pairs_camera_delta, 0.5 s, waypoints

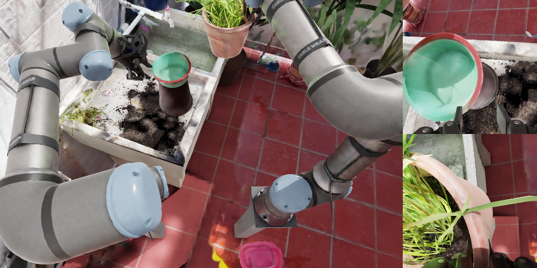R 180 -415 862, -32 32 89, 85 51 13, 16. L -199 -234 845, 37 20 91, -11 98 -17, 43. Camera 1080, -1 -48 -88

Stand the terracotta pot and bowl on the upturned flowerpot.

R: position x=-140 y=+33 z=-86 rotation rx=-0.4 ry=+0.1 rz=+0.1 grip=-16 | L: position x=-48 y=+7 z=-33 rotation rx=-5.0 ry=+14.0 rz=-40.7 grip=+13
